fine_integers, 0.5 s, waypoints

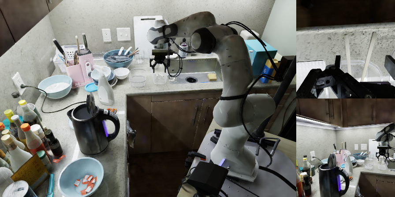R 565 -380 283, -10 16 -98, 86 51 0, 75. Camera 51 690 984, 39 -68 -62, -87 -49 0
56467,-37978,28323,-14705,-25841,-1388,7463

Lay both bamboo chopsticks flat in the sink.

56218,-37751,25009,-14689,-26029,-1332,3498
